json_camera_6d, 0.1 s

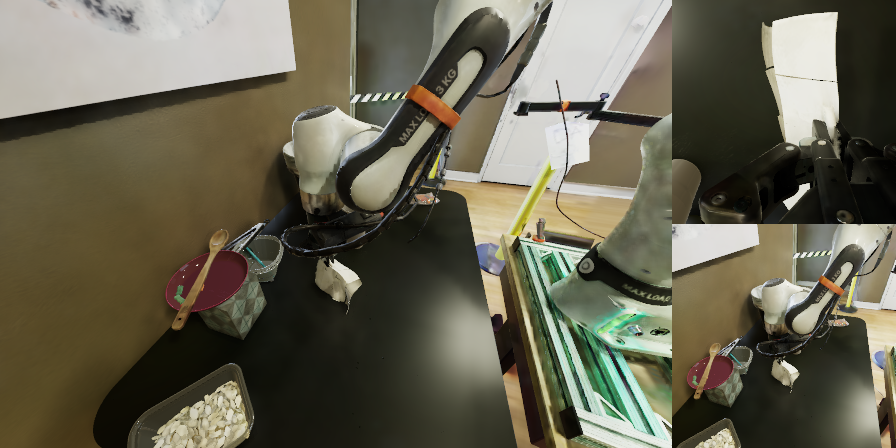R -18 91 578, 4 78 62, -85 36 -39, 9. Camera 572, -3 -80 -60
{"arm": {"position": [-0.018, 0.091, 0.578], "rotation": [0.527, 0.511, -0.679, -0.849, 0.357, -0.390], "gripper": 0.009}}

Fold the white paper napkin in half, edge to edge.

{"arm": {"position": [0.024, 0.087, 0.594], "rotation": [0.541, 0.491, -0.682, -0.840, 0.349, -0.415], "gripper": 0.000}}
